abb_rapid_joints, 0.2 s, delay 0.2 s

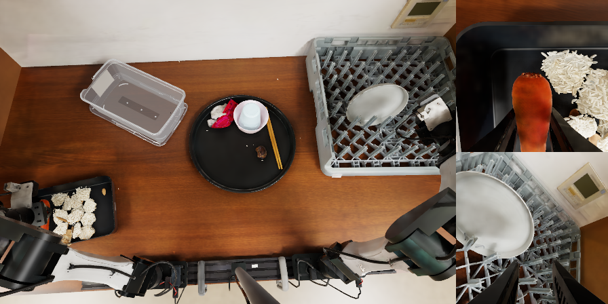R joints -48 97 67 -6 -40 -69, 386 -523 224, 89 -4 -45, 28 -73 63, 32. L joints 67 115 72 -38 14 56, 193 590 31, 29 4 -96, 17 -99 1, 29. Camera 26 34 897, 36 -2 -93, -5 -100 0
T_ROB_R: MoveAbsJ [-48.3,97.1,67.2,-6.2,-39.9,-69.3], vmax, fine, tool0;
T_ROB_R: g_MoveTo 31.8;
T_ROB_L: MoveAbsJ [67.3,115.0,71.9,-37.9,13.9,55.7], vmax, fine, tool0;
T_ROB_L: g_MoveTo 29.1;

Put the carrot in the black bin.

T_ROB_L: MoveAbsJ [67.3,114.6,72.0,-38.0,13.9,55.6], vmax, fine, tool0;
T_ROB_L: g_MoveTo 42.6;
